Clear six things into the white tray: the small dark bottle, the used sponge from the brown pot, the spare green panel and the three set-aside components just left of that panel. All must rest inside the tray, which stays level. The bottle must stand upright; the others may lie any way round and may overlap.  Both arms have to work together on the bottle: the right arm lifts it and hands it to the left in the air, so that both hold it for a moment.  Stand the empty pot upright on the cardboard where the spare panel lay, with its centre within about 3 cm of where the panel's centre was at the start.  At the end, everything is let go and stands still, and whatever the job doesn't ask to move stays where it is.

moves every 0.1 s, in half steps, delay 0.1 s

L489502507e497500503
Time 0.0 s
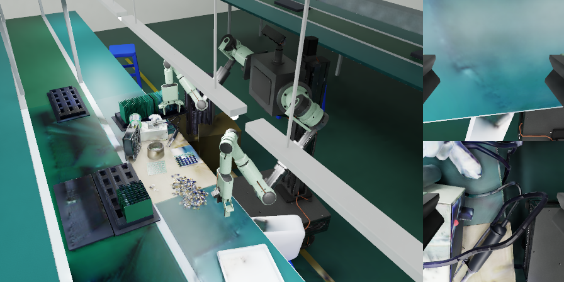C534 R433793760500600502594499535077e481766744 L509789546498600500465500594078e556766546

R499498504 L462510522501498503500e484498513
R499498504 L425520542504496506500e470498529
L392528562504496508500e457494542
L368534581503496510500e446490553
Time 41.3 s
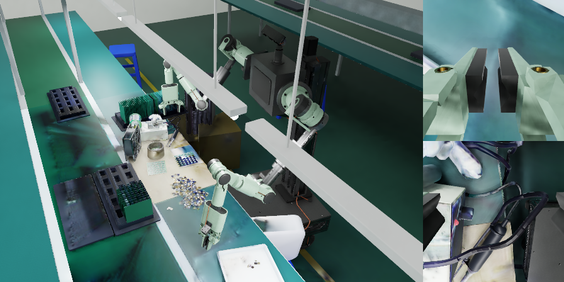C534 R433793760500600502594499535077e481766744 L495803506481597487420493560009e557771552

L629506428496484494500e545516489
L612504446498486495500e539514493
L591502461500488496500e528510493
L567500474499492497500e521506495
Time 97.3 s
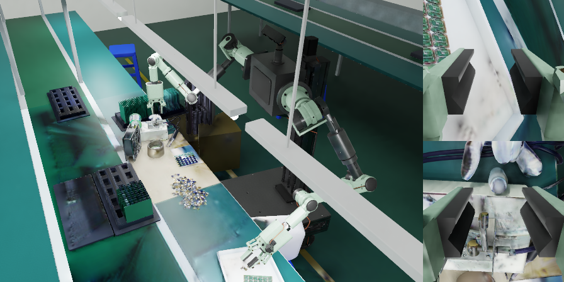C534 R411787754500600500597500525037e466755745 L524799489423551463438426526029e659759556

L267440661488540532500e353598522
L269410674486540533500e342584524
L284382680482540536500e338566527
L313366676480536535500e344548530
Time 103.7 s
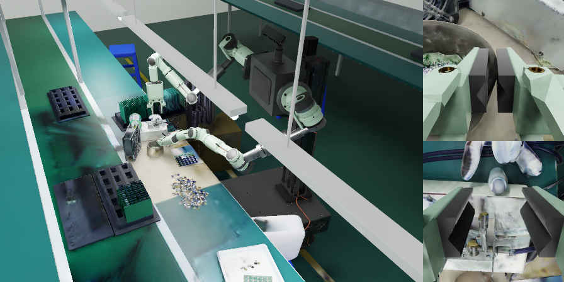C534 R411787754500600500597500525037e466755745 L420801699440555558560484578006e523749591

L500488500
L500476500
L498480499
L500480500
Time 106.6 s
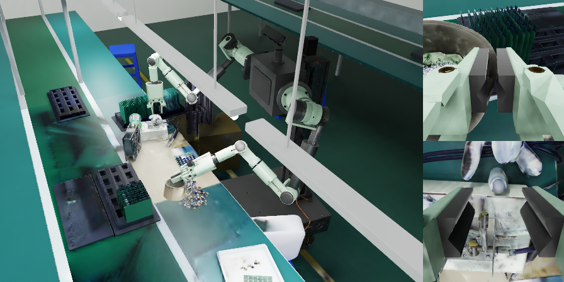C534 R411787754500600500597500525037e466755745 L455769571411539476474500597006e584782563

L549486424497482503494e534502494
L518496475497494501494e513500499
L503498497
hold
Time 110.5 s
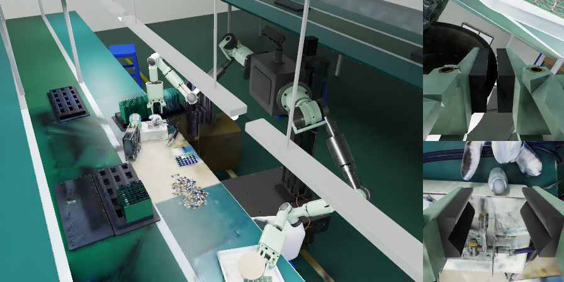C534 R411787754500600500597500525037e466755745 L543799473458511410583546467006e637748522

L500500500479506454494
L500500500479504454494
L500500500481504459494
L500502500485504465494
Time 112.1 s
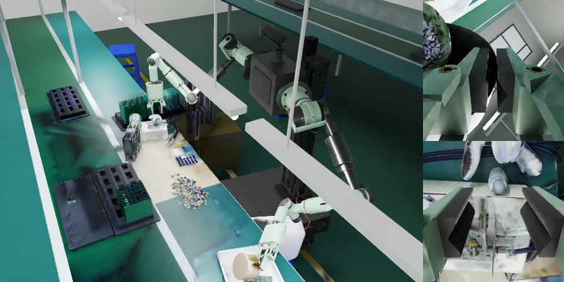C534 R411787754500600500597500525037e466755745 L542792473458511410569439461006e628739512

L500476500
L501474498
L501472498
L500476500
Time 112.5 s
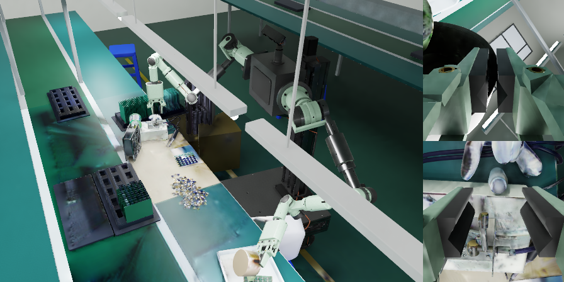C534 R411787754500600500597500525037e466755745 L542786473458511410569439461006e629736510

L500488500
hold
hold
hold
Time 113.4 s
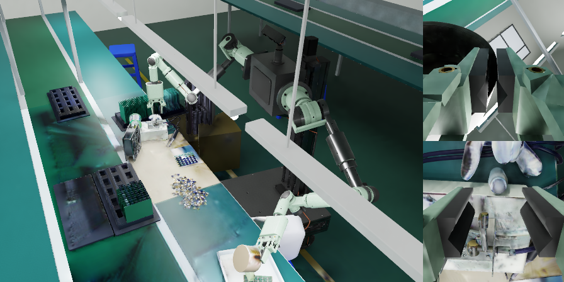C534 R411787754500600500597500525037e466755745 L543780473458511410572443460006e630732509

L500484500504500508494
L500484500505500510494
L502476501506498513494
L500472500505498515494
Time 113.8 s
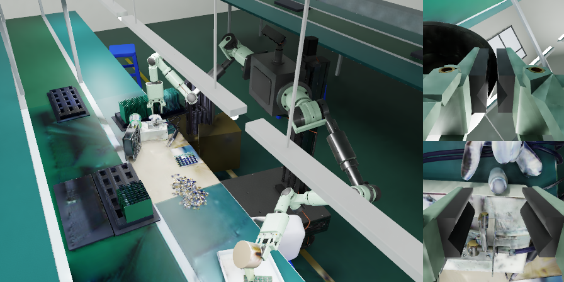C534 R411787754500600500597500525037e466755745 L543776473458511410577451459006e631730508

L500472500507498515494
L500482500505498510494
L500494500
hold
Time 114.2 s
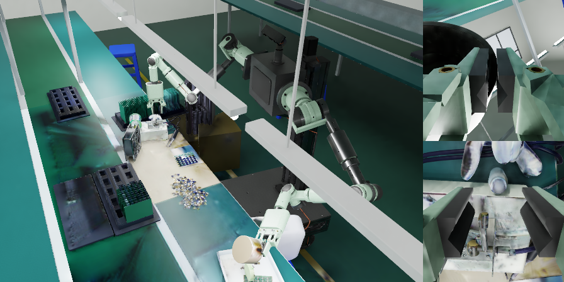C534 R411787754500600500597500525037e466755745 L543771473458511410581459458006e632728507

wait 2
L487506506507502505494e496504500
L453524523520502514494e483526506
L403542549536504528494e458560514
L349548585553510541494e434580522
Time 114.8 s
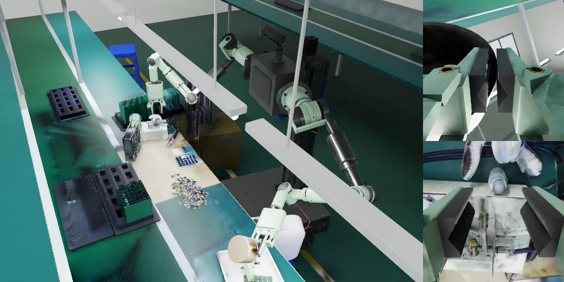C534 R411787754500600500597500525037e466755745 L539774475458515411582466455006e631731508

L303534623567516550494e410590529
L268502666575524558494e384592538
L251456704578532561494e364582545
L256404732578538559494e347566550
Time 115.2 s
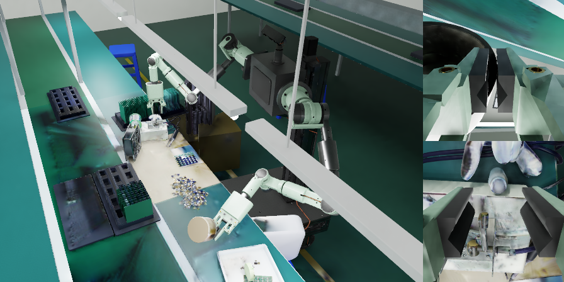C534 R411787754500600500597500525037e466755745 L498781501438536430579522442006e612749514

L364428637543522533494e408532530
L386406641539524532494e409520532
L357358707557538542494e378520547
L374328718554542544494e373510549
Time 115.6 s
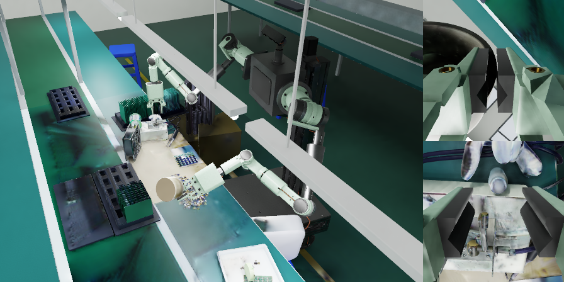C534 R411787754500600500597500525037e466755745 L456760546411534468546575451006e585759524

L424356666539534532494e402500540
L462412597522520517494e442498525
L487466534509506505494e477498511
L497492508
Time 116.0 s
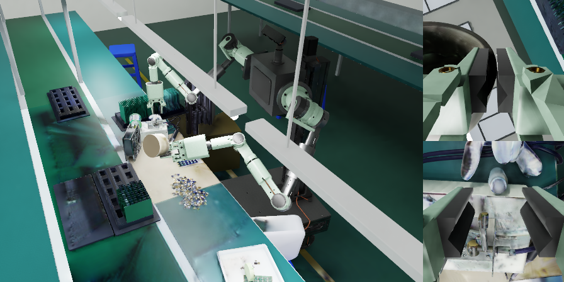C534 R411787754500600500597500525037e466755745 L442735575402520494520592465006e567760531

hold
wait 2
L493512506505500498494e500504504
L475542523522500491494e489514524
L453580547547500483494e476526549
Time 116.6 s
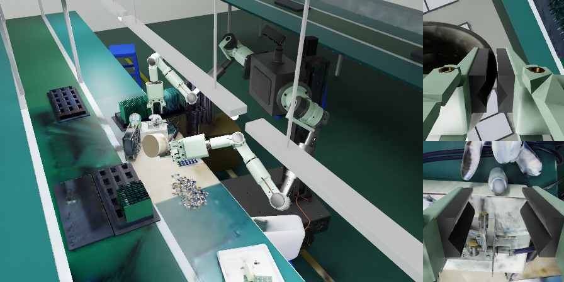C534 R411787754500600500597500525037e466755745 L441735576402521495521592468006e566760532

L439612578567498474494e463534572
L435632612582496464494e453536593
L439640646593494458494e449534609
L454636677600492454494e454530619
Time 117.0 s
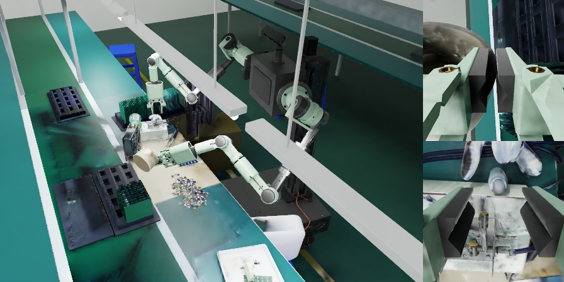C534 R411787754500600500597500525037e466755745 L427763597410542510544587524006e557768550

L473624699600490450494e459522621
L492604710595490446494e464514621
L507578705586490447494e471506613
L518554682571492452494e479502597
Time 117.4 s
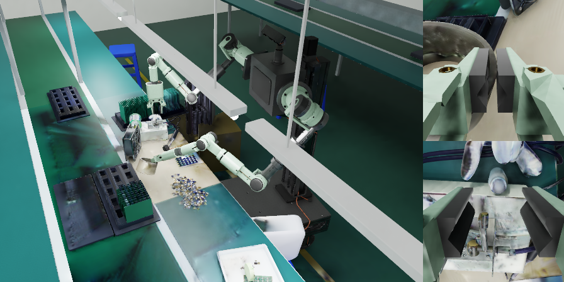C534 R411787754500600500597500525037e466755745 L423788639428556541562525574006e549772574

L521532640552494464494e486498572
L516514585529496479494e493498542
L505504532509500493494e496498516
L500500506
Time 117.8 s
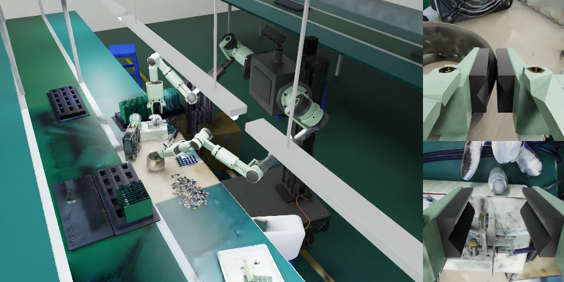C534 R411787754500600500597500525037e466755745 L426795664439555557560485578006e546772588

hold
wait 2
L501506498
L500510500
L500510500e493494472
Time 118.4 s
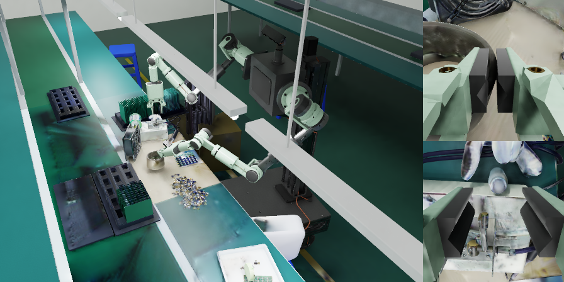C534 R411787754500600500597500525037e466755745 L426795664439555557560485578006e546772588

L500510500e491490462
L499510497
L500508500
L500506500
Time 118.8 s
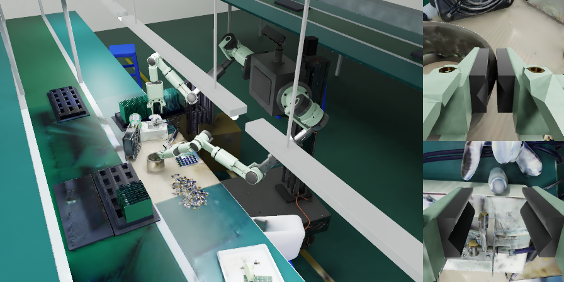C534 R411787754500600500597500525037e466755745 L426797664439555557560485578006e545771583

L500506500e491490473
L500504500e489488466
L499502497
L500504500
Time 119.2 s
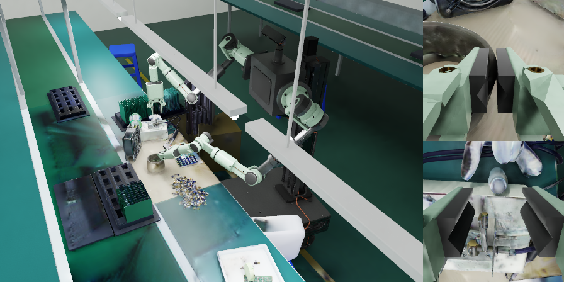C534 R411787754500600500597500525037e466755745 L426799664439555557560484578006e544769579

L500506500
L500504500e494492481
L500504500e491490478
L499504497
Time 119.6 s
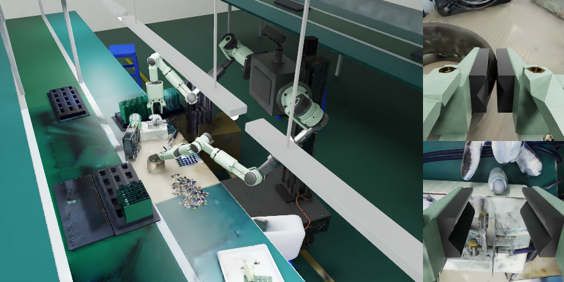C534 R411787754500600500597500525037e466755745 L426800664440555557560484578006e543769578

L500504500
hold
L500504500
L500506500e494492483
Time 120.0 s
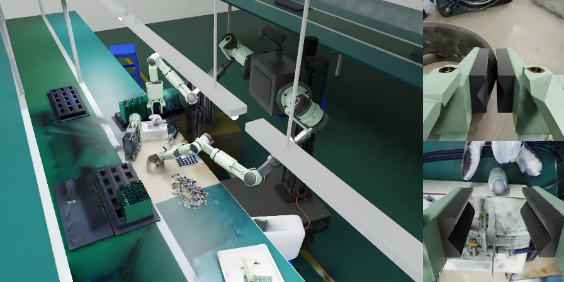C534 R411787754500600500597500525037e466755745 L426800664439555557560484578006e543768576

L500506500e492490482
hold
hold
hold
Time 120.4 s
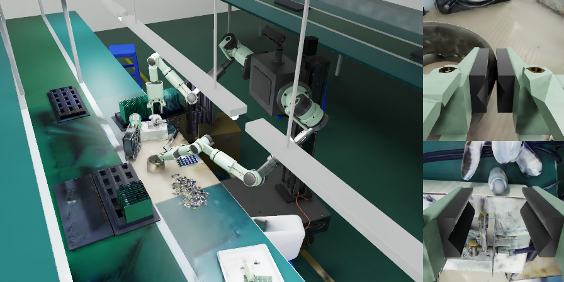C534 R411787754500600500597500525037e466755745 L426801664439555558560484578006e542767575

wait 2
L502500501500500500526
L500500500500500500526
L500502500500500500522
L500500500500500500505
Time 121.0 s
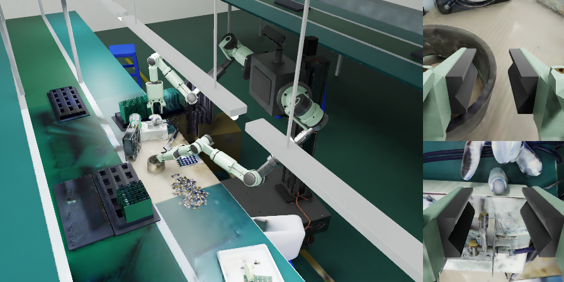C534 R411787754500600500597500525037e466755745 L426801664439555558560484578028e542767575

hold
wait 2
L500488500
L500476500
L500480500
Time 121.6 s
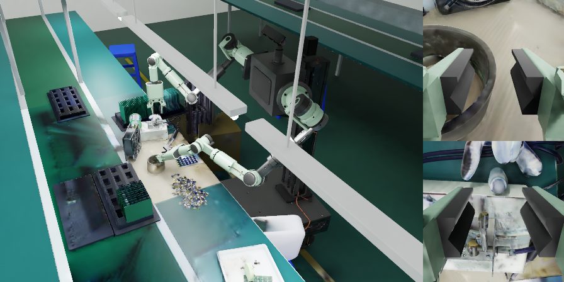C534 R411787754500600500597500525037e466755745 L426800664440555558560484578030e542767574

L500480500500500500506
L500474500500500500506
L498472499500500500505e487486484
L498472499e485484484
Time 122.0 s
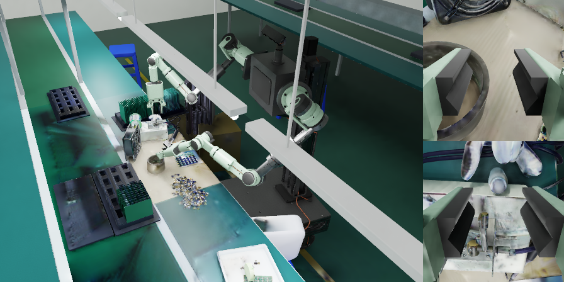C534 R411787754500600500597500525037e466755745 L426796664440555558561484578034e541766574

L498480499
L511490506500500504511
L522496510499500508511
L526500512498500510508
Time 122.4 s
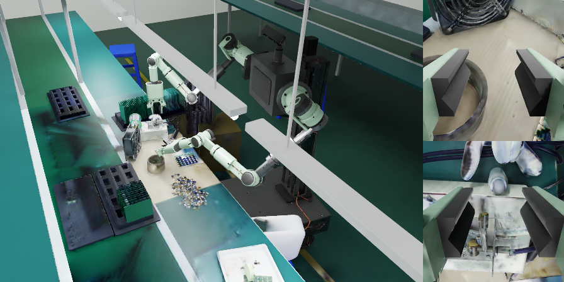C534 R411787754500600500597500525037e466755745 L426790664439554558560485578037e539765572

L525498513498498510500
L525498513499498508500
L525498513499500508500e523514496
L524498511499500508500e523514496
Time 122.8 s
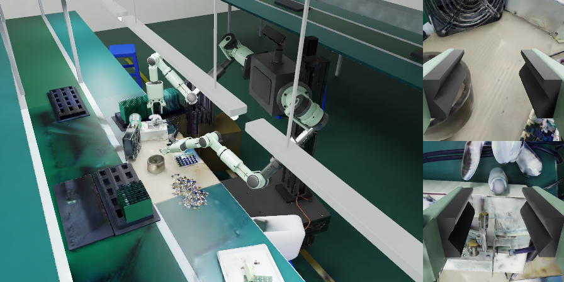C534 R411787754500600500597500525037e466755745 L432790667434550556561491579044e547770574

L524498511498500510500
L522500510498500510500
L521500512499500508500
L520498510500500506500
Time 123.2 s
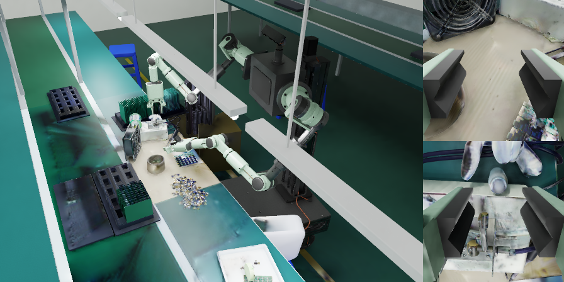C534 R411787754500600500597500525037e466755745 L437789669430545556561496579044e553774574

L518498509500500506500e516508497
L516500508500498506500e512506496
L511500504
L504488501
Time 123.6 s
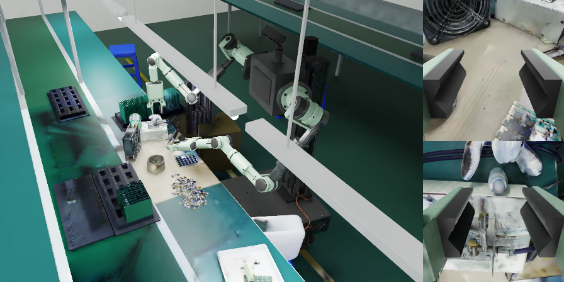C534 R411787754500600500597500525037e466755745 L441789672428542555561499580044e556776575

L500476500
L500472500
L500472500
L500472500
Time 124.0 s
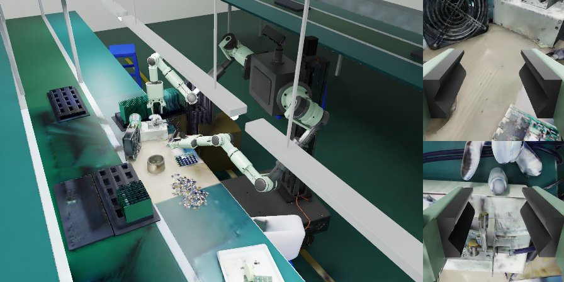C534 R411787754500600500597500525037e466755745 L441784672428542555561499579044e555775574

L498484499e483488487
L498496499e490492488
hold
hold
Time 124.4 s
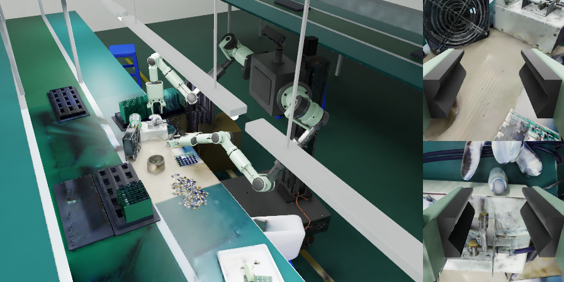C534 R411787754500600500597500525037e466755745 L441781672428542555561499580044e553774573

hold
R499512502498502499500
R501524503498504499500
R501526503
R501524503501502498500
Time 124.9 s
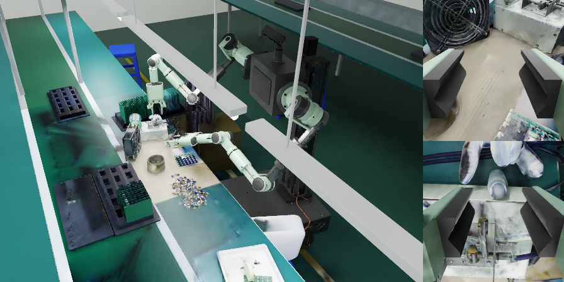C534 R411790755500600499597500523037e467756745 L441781672428542555561499580044e553774573

R501522503
R501518503500502500500
R501518503
R501516503500502500500
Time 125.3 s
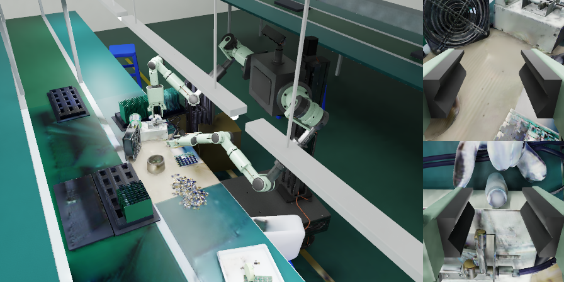C534 R411794756500600500598500522037e469758745 L441781672428542555561499580044e553774573

R502514501
R500514500
R500510500500502500500
R500508500
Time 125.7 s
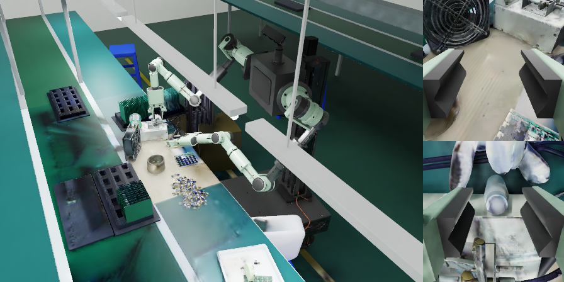C534 R411797756500600500598500521037e470759745 L441781672428542555561499580044e553774573

R500508500
R500510500
R500508500
R500508500
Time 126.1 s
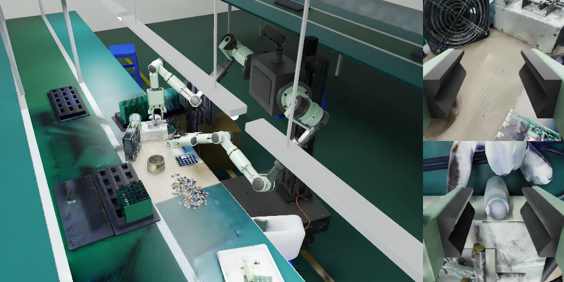C534 R411799756500600500598500520037e471760745 L441781672428542555561499580044e553774573

R500506500
R500506500
R500506500
hold
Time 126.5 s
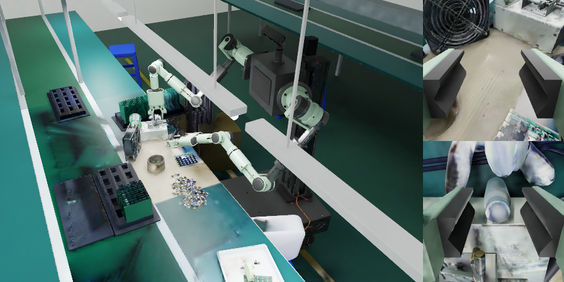C534 R411800756500600500598500520037e472760745 L441781672428542555561499580044e553774573

R500504500
R501504498
R500504500
R500506500
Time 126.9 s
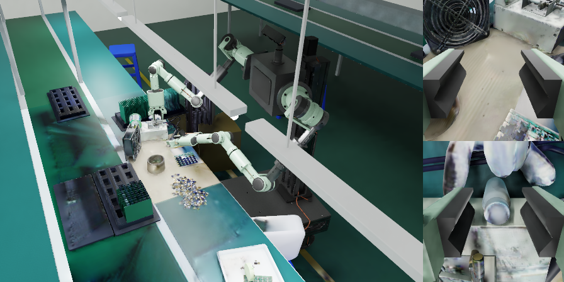C534 R411801756500600500598500520037e472761745 L441781672428542555561499580044e553774573

R500506500
R500504500
R500504500
R500506500
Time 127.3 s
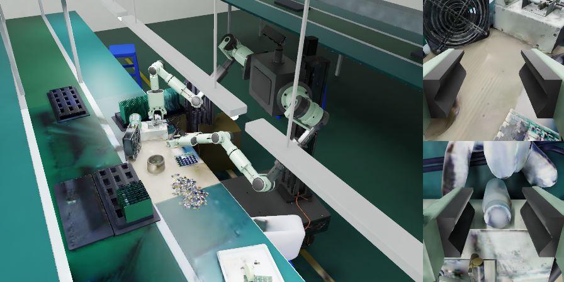C534 R411802756500600500598500520037e473761745 L441781672428542555561499580044e553774573

R500506500
hold
R500500500500500500471
R500500500500500500471
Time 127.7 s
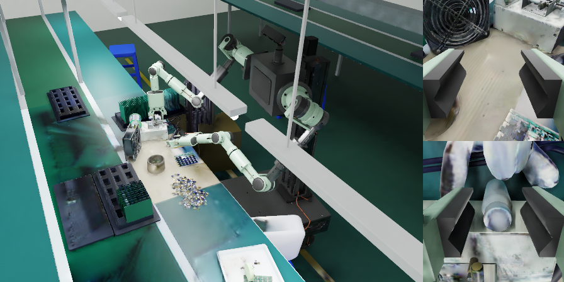C534 R411803756500600500598500521032e473761745 L441781672428542555561499580044e553774573

R501500498500500500481
R500500500500500500492
R500500500500500500492
R500500500500500500492
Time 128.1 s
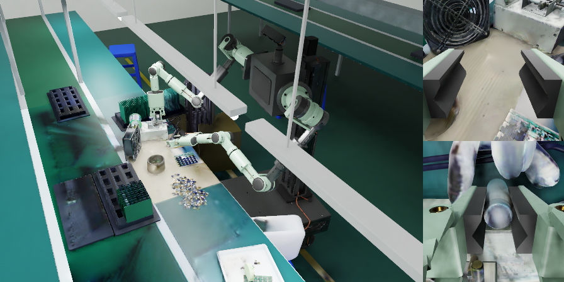C534 R411803756500600499598500521016e473761745 L441781672428542555561499580044e553774573

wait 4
R500490500
R500480500
R502476501
R500472500
R498472499
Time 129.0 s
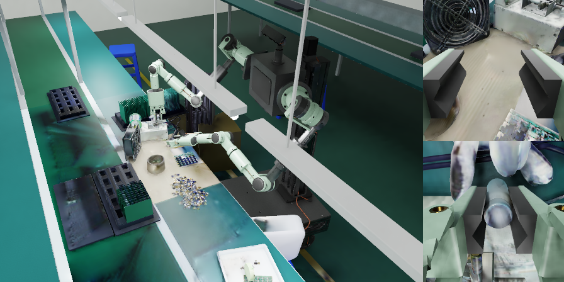C534 R411800756501600499598499520016e472760745 L441781672428542555561499580044e553774573

R498472499
R500480500
R500480500
R500474500
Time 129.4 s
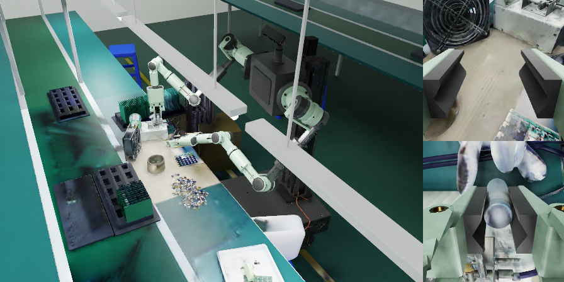C534 R411794756501600499598499520016e469758745 L441781672428542555561499580044e553774573

R498472499
R500472500
R500472500
R499472502
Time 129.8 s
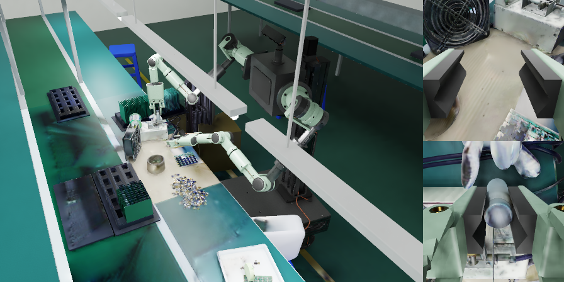C534 R411789756501600499598499521016e467756745 L441781672428542555561499580044e553774573

R499472502
R498480499
R498480499e492484486
R500474500e490482486
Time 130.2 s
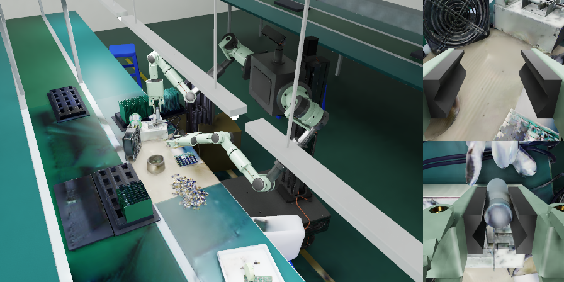C534 R411783756501600500598499521016e464753745 L441781672428542555561499580044e553774573

R501472498
R500472500
R499472502
R500470500
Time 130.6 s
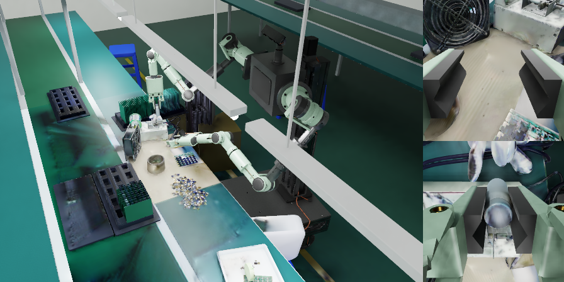C534 R411778756501600500598499521016e461749744 L441781672428542555561499580044e553774573

R498470499
R498472499e490478488
R500484500e497486486
R501496498
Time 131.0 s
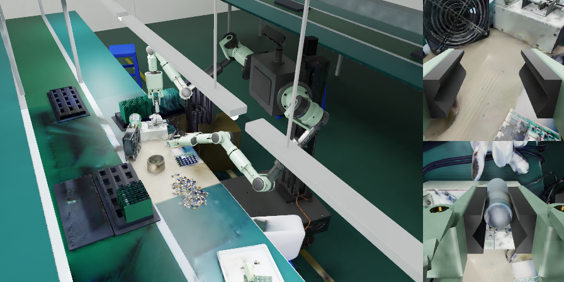C534 R411771756500600500598500520016e458745743 L441781672428542555561499580044e553774573

hold
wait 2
R496500488501496503490e501500496
R488498451500486504490e507500486
R485496403500474504490e512496473
